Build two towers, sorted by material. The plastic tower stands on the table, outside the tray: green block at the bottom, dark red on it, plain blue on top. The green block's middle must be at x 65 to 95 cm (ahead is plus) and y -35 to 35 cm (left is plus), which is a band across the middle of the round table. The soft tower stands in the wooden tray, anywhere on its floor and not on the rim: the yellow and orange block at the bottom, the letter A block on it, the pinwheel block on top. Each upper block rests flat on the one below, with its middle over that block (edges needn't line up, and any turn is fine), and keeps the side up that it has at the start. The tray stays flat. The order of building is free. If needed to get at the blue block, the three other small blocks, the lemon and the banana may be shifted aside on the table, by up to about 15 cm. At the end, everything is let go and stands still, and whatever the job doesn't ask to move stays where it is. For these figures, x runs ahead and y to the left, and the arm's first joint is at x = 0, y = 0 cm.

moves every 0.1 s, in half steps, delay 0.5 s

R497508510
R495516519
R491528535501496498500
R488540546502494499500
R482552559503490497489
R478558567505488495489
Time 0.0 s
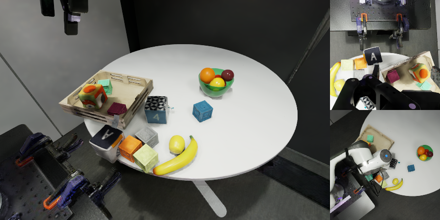C543 R444525337466594490428481567088e380437266

R477564571507484496491
R477564572507482496500
R477564572508480494500
R477564572510478494500
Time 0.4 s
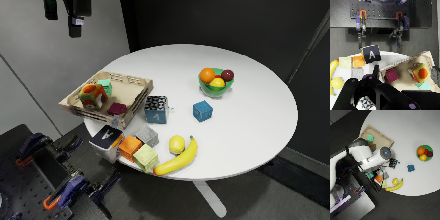C543 R444528341467594489426481565087e382437268

R477564572510476494500
R477564572510474494500
R479566573510472494500
R479566573510472492500
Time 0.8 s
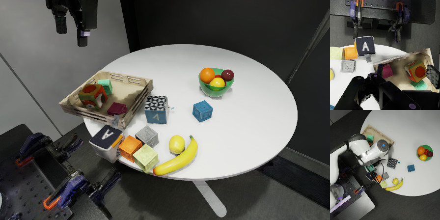C543 R441537351471595488420483558077e384436273

R479566573510470492500
R479566571510470492500
R482564570510470492500
R484564570510468492500
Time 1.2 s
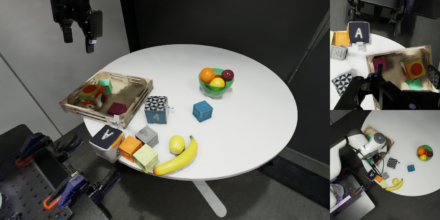C543 R437546362476596488413484547077e387437279

R485564571508468492500
R487564571509468490500
R489562574509468490500
R490560576509468490500
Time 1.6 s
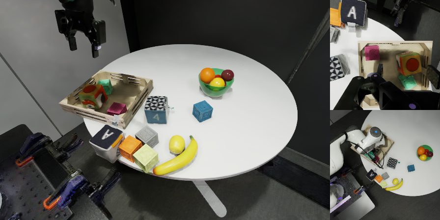C543 R434555373482598490407486534077e390438286

R490560578507470489500
R491560580507470489500
R489562582506470491500
R489564582506472491500
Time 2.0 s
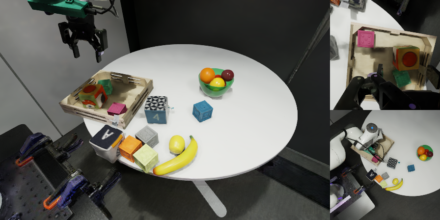C543 R430564382487599492403488519077e392439294

R491564582506472491500
R491564582506474491500
R491564580506476493500
R491560574506478493500
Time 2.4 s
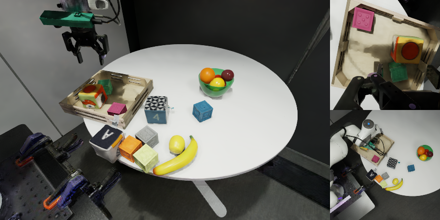C543 R427573392492600495400493505077e395442303

R496550561505484495500
R499544549503488497500
R501538542503490497500
R501532535503492497500
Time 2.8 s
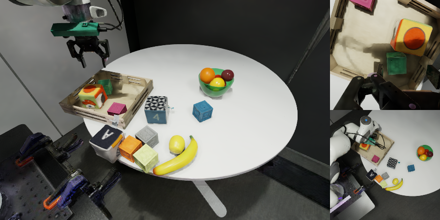C543 R424582403497600497400497493077e397447312

R502528532502494499500
R502522525502494499500
R503520521
R503518519
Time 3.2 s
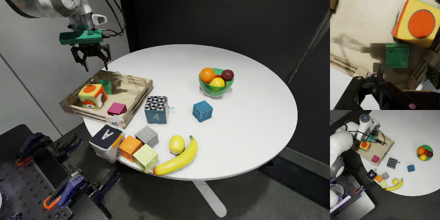C543 R422590410499600499401499486077e399452320

R502518517
R502520515
R503518513
R505512512
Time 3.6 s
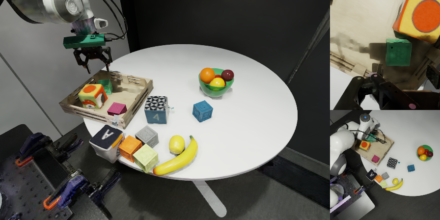C543 R422594413499600499401499484077e400455324

R505508512
R505502512
R506502510
R504500509
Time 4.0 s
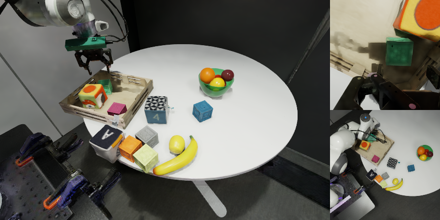C543 R421596414499600499401499483077e400456326

R504502507
R502502507
R503502505
hold
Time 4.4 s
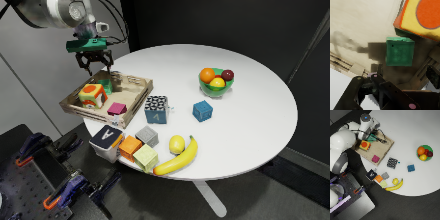C543 R421598415499600499401499483077e401457326

hold
hold
hold
hold
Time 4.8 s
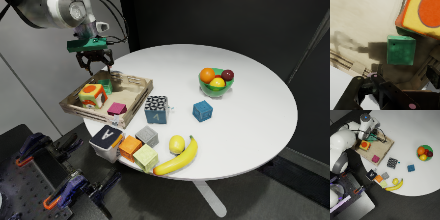C543 R422598415500600500402500482077e401457327

R503504497500504500500
R505510495500506500500
R506512493500508500500
R507518496500508500500
R505520497500508500500
R504518499500506500500
R502518501500506500500
R502518501500506500500
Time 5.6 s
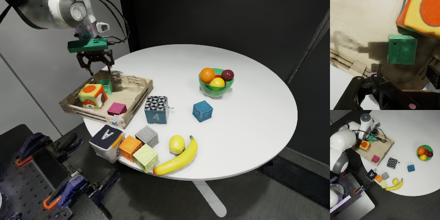C543 R422598416500600500402500482077e401458327

R504514501500506500500
R504516501500506500500
R504516501500506500500
R504514501500506500500
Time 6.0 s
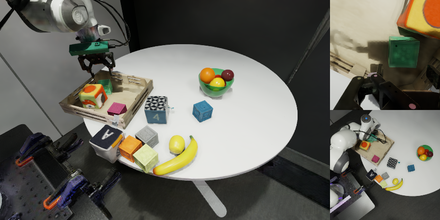C543 R422601415500600500401500483077e401459328

R502516501
R502518501
R504516499
R504516499
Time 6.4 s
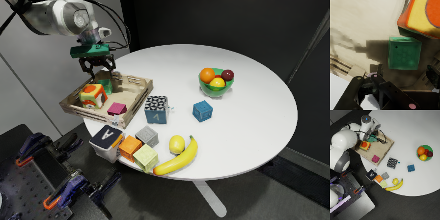C543 R422603415500600500401500483077e402460329

R504518499
R504516501
R504516501
R504518501
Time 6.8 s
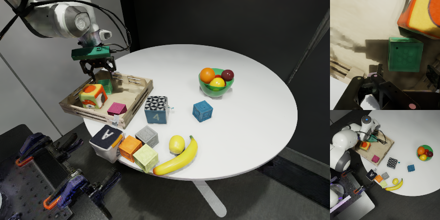C543 R422605415499600500401499483077e402462331

R504516501
R503516497
R502516492
R501516490
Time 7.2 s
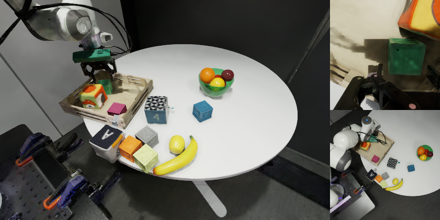C543 R422608415499600500401499483077e403463332

R501510490
R500506492
R502502492
R502500492
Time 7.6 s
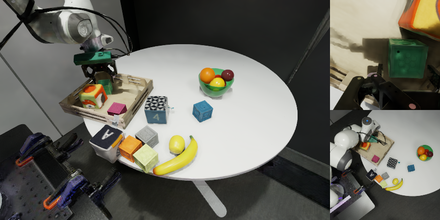C543 R422610415499600500401499483077e403464333

R502500492
R502500492
R502500492
R500500494
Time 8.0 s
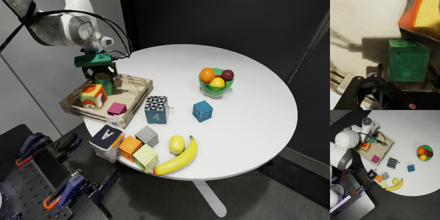C543 R422612415499600500401499483077e403465334

R498498493
R497498495
R499496496
R499496496
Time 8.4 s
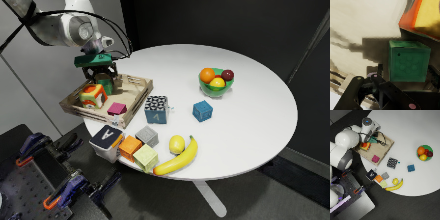C543 R423612415499600500401499485077e403465334

R501496498
R501494498
R501494498
R501494498
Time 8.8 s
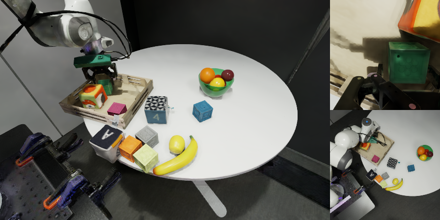C543 R422612414500600500401500486077e403465334

R501494498
R499496498
hold
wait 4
R500500500498500499460
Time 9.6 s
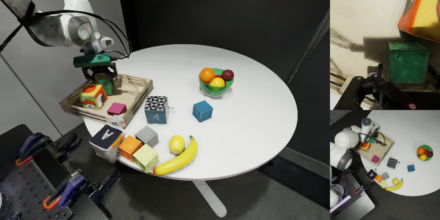C543 R422612414500600500401500486077e403465333

R500500500498500499460
R500500500498500499460
R500500500498500499460
R500500500498500499460
R500502500498500499460
